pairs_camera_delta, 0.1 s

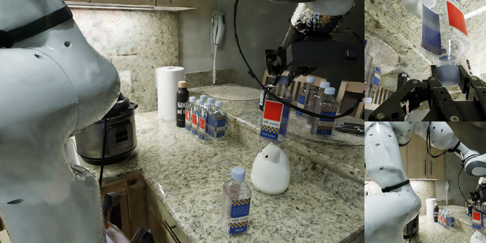R 254 -105 625, -1 52 85, -100 -5 2, 31. Camera 706, 0 -94 -35

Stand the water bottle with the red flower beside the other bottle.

position x=-16 y=+11 z=-80 rotation rx=+0.9 ry=-3.1 rz=-3.7 grip=-31
